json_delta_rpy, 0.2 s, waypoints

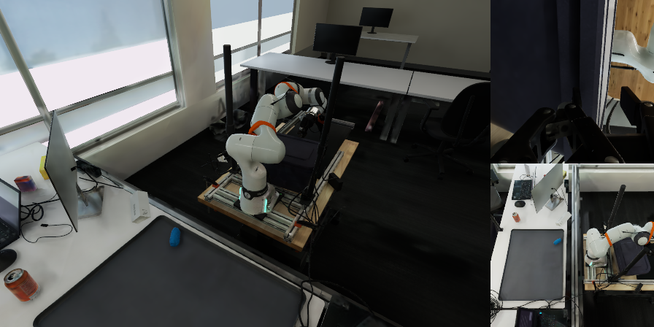R 471 9 213, -95 -6 -29, -29 -5 96, 44. Camera -782 -523 951, 66 48 -58, 59 -81 0

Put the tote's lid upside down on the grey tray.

{"arm": {"position": {"x": -5.3, "y": -2.4, "z": -4.7}, "rotation": {"roll": -0.5, "pitch": 1.9, "yaw": 0.3}, "grip": 0.05}}
